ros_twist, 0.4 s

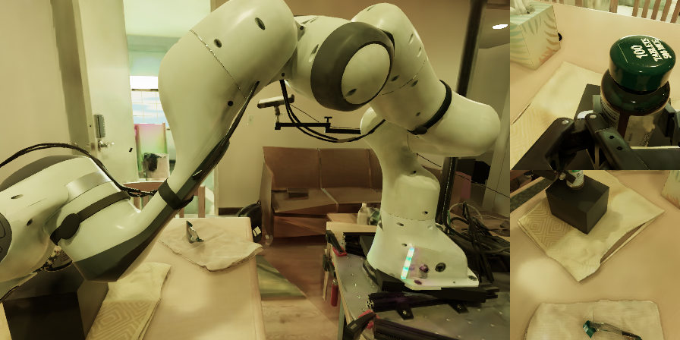R 744 201 180, 53 -71 -45, -80 -60 0, 50. Camera 259 616 460, 16 -96 -22, -99 -16 2

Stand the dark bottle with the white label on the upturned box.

twist: {linear: {x: -0.001, y: 0.000, z: -0.002}, angular: {x: 0.00, y: 0.00, z: 0.00}}
gripper: {position: 0.011}
